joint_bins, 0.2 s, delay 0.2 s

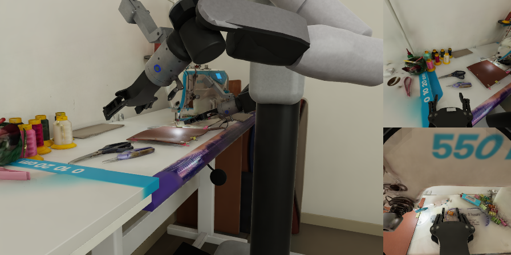R joints 8 53 -77 -112 42 -19 -66, 357 -183 13, 93 -3 -38, -3 -100 0, 35. L joints 45 17 -58 -118 -14 26 -69, 257 424 135, 75 -32 -58, -38 -93 3, 70. Camera -122 987 224, 37 -91 -19, -93 -37 0

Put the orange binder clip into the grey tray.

128 128 128 128 127 129 127 0 128 128 128 128 128 128 128 255
